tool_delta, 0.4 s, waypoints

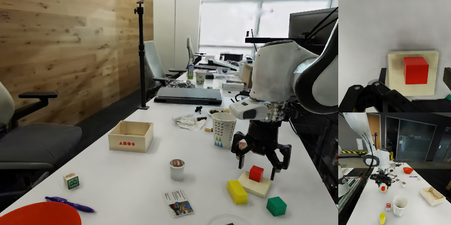R 243 366 535, 0 100 0, 80 0 -60, 82. Camera 400, 0 34 94, 100 -1 0

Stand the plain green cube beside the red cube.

R479520431500500478488
